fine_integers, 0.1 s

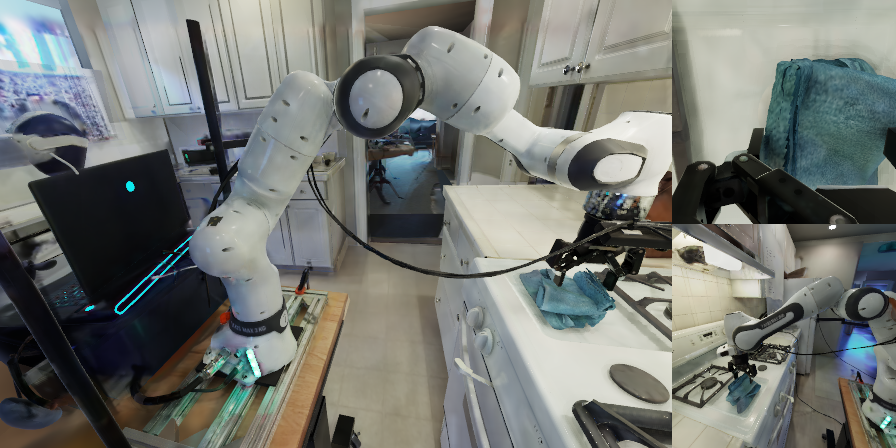R 680 167 44, -3 0 -100, -100 -4 3, 86. Camera 314 -424 431, -25 89 -39, 97 25 -7
67968,16723,4396,22531,-21583,-370,8637

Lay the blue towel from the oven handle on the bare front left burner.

67606,16540,8733,22510,-21569,-405,8700
